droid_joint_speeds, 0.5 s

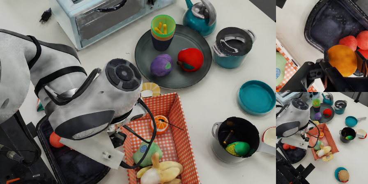R joints -2 5 4 -150 15 143 -39, 370 41 118, -23 15 -96, -45 86 24, 50. Camera 280 -258 960, 28 35 -89, 78 -63 0

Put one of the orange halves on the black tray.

[0.03, 0.43, 0.09, -0.08, 0.08, 0.47, -0.05, 0.89]
